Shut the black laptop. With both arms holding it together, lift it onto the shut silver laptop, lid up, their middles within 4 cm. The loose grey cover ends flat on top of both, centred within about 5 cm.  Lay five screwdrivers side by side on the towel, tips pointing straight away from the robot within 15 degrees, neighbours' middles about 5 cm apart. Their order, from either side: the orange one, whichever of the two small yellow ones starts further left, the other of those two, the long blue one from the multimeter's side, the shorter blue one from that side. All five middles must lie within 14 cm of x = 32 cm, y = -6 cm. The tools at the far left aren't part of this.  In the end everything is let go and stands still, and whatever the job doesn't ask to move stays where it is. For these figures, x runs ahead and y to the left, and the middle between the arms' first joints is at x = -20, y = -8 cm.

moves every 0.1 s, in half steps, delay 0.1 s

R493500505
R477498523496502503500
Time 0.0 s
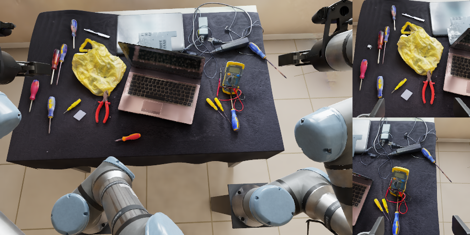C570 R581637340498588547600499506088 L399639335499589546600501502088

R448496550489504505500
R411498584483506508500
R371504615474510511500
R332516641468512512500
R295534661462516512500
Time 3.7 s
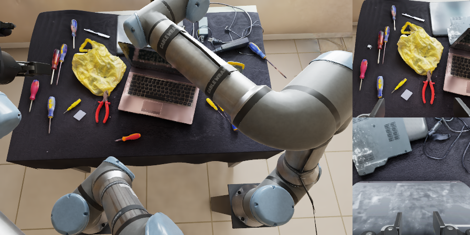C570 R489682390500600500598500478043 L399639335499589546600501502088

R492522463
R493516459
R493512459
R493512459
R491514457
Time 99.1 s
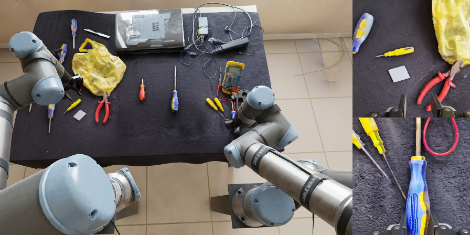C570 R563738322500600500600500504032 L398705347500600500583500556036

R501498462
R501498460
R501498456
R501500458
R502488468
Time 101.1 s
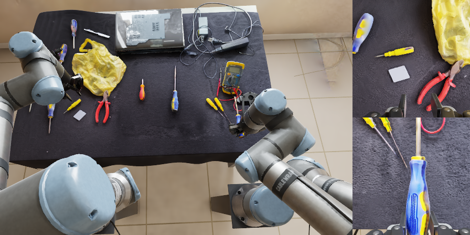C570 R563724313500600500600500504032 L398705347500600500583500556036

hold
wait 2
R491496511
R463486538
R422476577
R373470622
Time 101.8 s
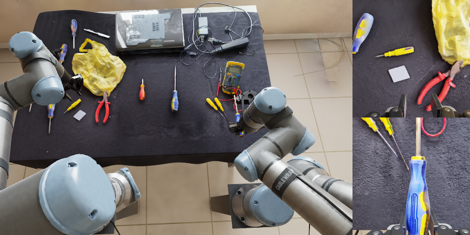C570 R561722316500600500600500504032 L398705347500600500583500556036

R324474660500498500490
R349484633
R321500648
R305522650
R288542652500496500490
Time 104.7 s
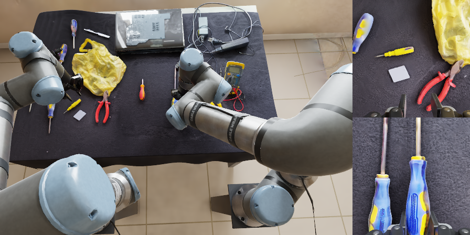C570 R510735355500600500600500507032 L398705347500600500583500556036

R502520498
R502514498500500500514
R502510498500500500509
R502506498500500500509
R502504500500500500509
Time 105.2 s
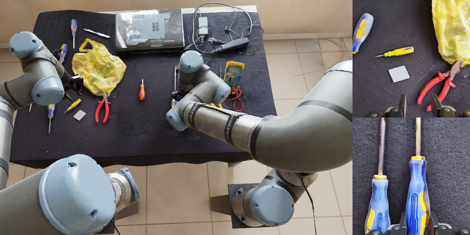C570 R510737355500600500600500507032 L398705347500600500583500556036

R502502500498500500508
hold
R502490500
R500476500
R498464500
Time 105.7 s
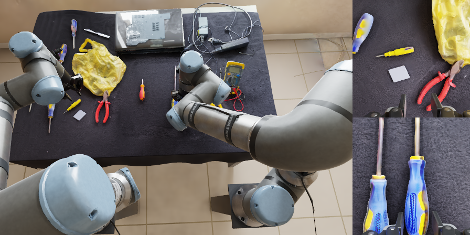C570 R510738355500600500600500506041 L398705347500600500583500556036

R498456502
R498452502502500500482
R498450502502500500482
R498448502502500500482
R498448502
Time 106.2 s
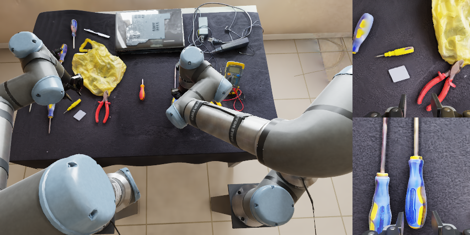C570 R510732355500600499600500506035 L398705347500600500583500556036

R498460502500500500493
R498472500
R498482500
R498490500
R498492502
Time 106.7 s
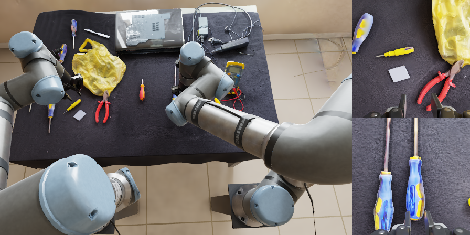C570 R510727355500600499600500506022 L398705347500600500583500556036

R498494502
R498496502
hold
hold
hold
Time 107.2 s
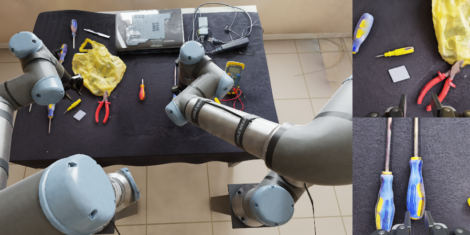C570 R510726355500600499600500506022 L398705347500600500583500556036

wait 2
R504500500502498500500
R516500502502490500500
R532498504500478500500
R554498506500466500500
R571498511500454500500
R585496510500444500500
R594496509500436498500
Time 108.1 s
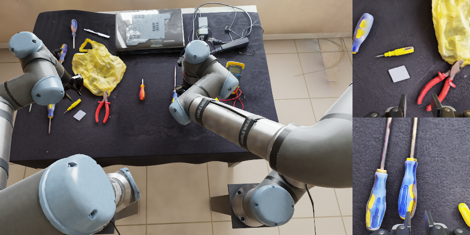C570 R515726356500600500598500519022 L398705347500600500583500556036

R598496508500432498500
R596496504500434498500
R590498503500438498500
R579498499500448500500
R561500499498460500500
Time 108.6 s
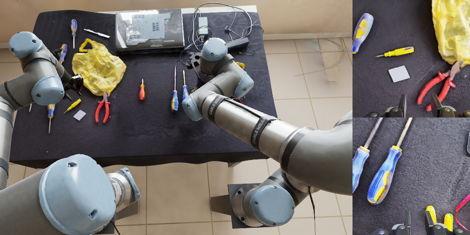C570 R529725358500600500587500550022 L398705347500600500583500556036

R540500499498474500500
R524500499498484500500
R514502498500492500500
R508502497
R504502497
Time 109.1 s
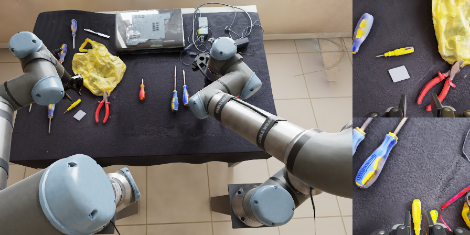C570 R534725358500600500579500562022 L398705347500600500583500556036

R504502498
hold
hold
hold
hold
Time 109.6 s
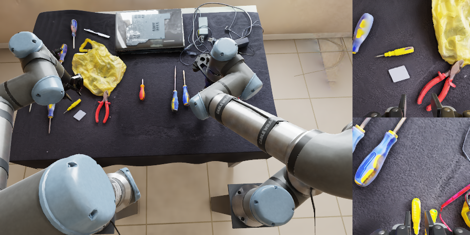C570 R535725357500600500578500562022 L398705347500600500583500556036

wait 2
R498512500500498500500
R498524500500496500500
R500536498500494500500
R500538498498494500500
R500542498
R500544498
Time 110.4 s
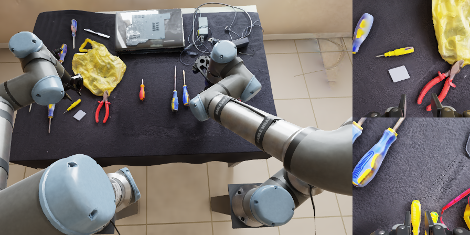C570 R535728357500600500577500564022 L398705347500600500583500556036

R500546498
R498546498
R498544498
R498542498
R498534498
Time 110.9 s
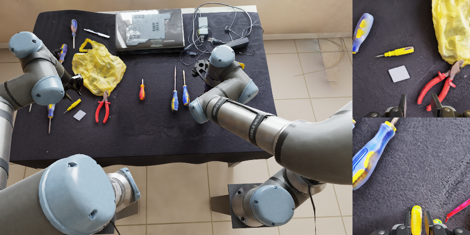C570 R535735357500600500577500564022 L398705347500600500583500556036

R498528500
R498518500500500500478
R498512500500500500478
R498506498500500500478
R500504498
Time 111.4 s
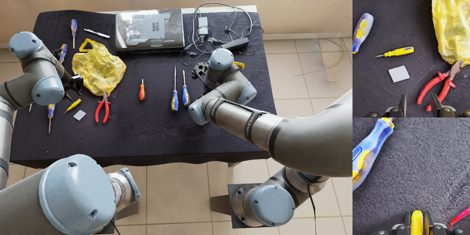C570 R535738357500600500577500564019 L398705347500600500583500556036

R500504498500500500485
R500502498500500500485
R500500498500500500485
R500496498
R500484498
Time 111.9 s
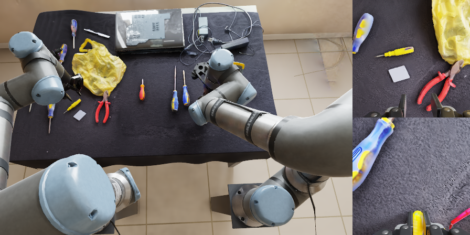C570 R535738357500600500577500564016 L398705347500600500583500556036

R500472498
R500462500
R498456502
R498452502
R498450502
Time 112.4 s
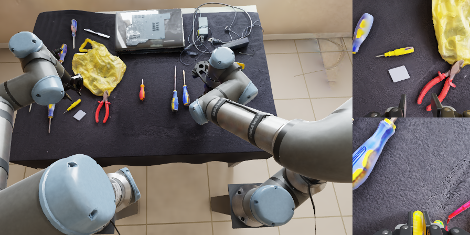C570 R535734357500600500577500564016 L398705347500600500583500556036

R498448502
R498450502
R498462502
R498474500
R498484500
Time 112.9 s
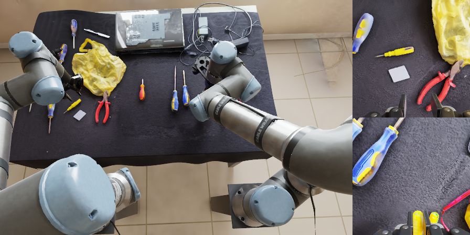C570 R535728357500600500577500564016 L398705347500600500583500556036

R498490500
R498494502
R500496502
R500496502
R498498502500498500490
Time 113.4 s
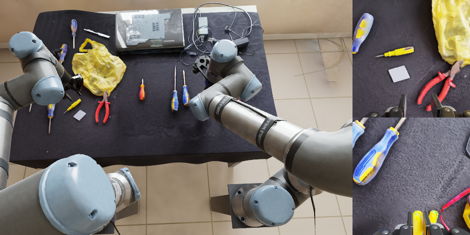C570 R535727357500600500577500564016 L398705347500600500583500556036

R496498502500494500490
R490500503500486500490
R481500504500476500490
R473500507500468500490
R465500508500458500490
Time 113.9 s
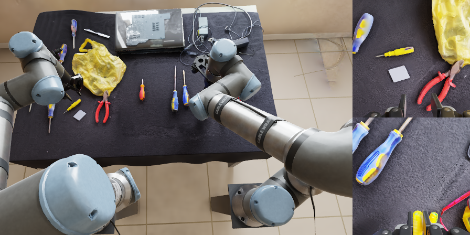C570 R534726358500600500573500568016 L398705347500600500583500556036

R456500511500448500490
R448500512500440500490
R442502511500432500490
R436502512498424498490
R430502512498418498490
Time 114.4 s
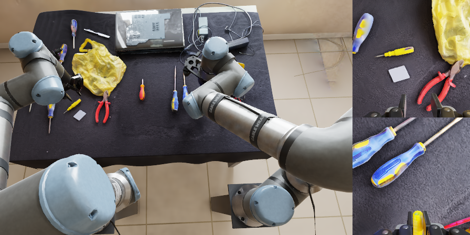C570 R527725359500600500552500585016 L398705347500600500583500556036

R424502511500412498490
R418502510500406500490
R414502510500402500490
R410502507500400500490
R409502505500398500490
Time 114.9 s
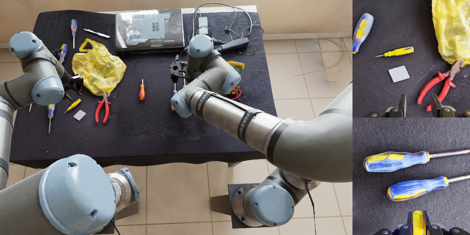C570 R516725361500600500509500600016 L398705347500600500583500556036

R407504503500396500490
R405504503500394500490
R403504500500394500490
R403506498498394498490
R404506494498394498490
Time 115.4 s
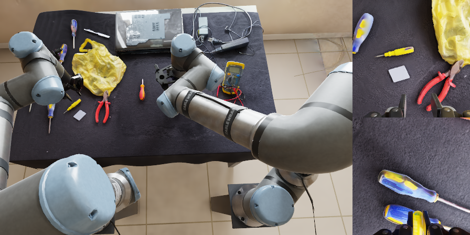C570 R502725362500600501456499590016 L398705347500600500583500556036

R406506493498396498490
R410506491500400500490
R413506489500404500490
R417508490500408500490
R421508488500414500490
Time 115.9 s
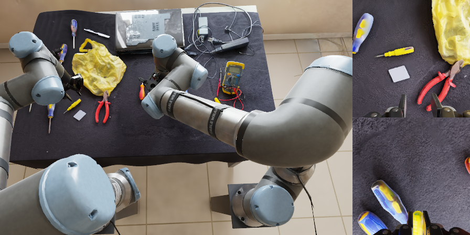C570 R488725361500600500417500555016 L398705347500600500583500556036

R427508487500420500490
R433508488500428500490
R441508489500434500490
R449506490500442500490
R457506491500452498490
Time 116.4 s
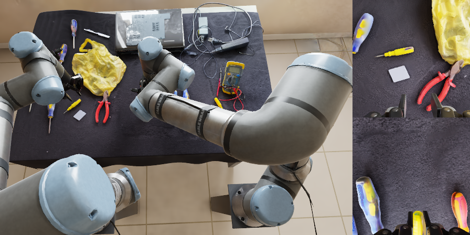C570 R477726359500600500402500518016 L398705347500600500583500556036

R467506492500462498490
R475506493500472498490
R485506494500482500490
R492504497498490500490
R496504498
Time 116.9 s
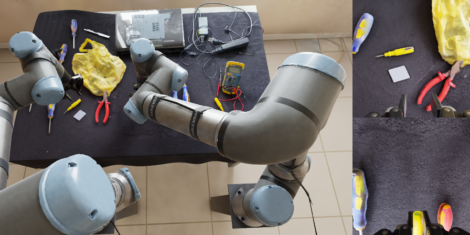C570 R472726358500600501400500498016 L398705347500600500583500556036

R498504500
R500504498
R500504500
hold
hold
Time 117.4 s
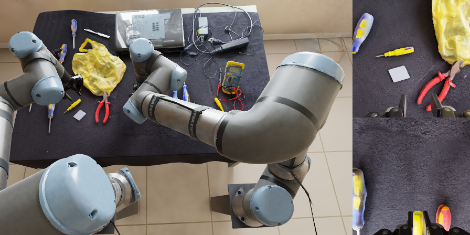C570 R472727358500600500400500497016 L398705347500600500583500556036

hold
R500512500
R500524500
R500534500
R502544498
R502548498
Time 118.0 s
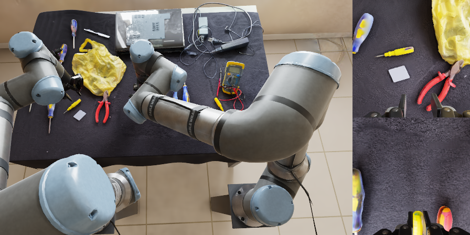C570 R471729358500600500400500497016 L398705347500600500583500556036

R502550498
R502540498
R500534500
R500528500
R500524500
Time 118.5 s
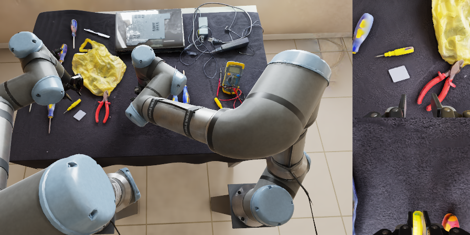C570 R472735358500600500400500497016 L398705347500600500583500556036

R500520500
R502514498502500500514
R502510498502500500512
R502504498502500500512
R500502498500500500512
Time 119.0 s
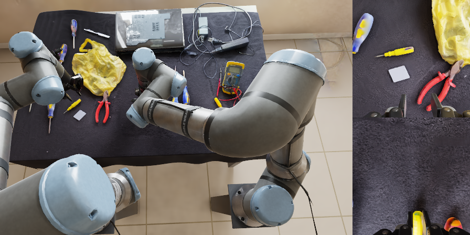C570 R472738358500600500400500497017 L398705347500600500583500556036

R500502498500500500509
hold
R500488500
R500476500
R500464500
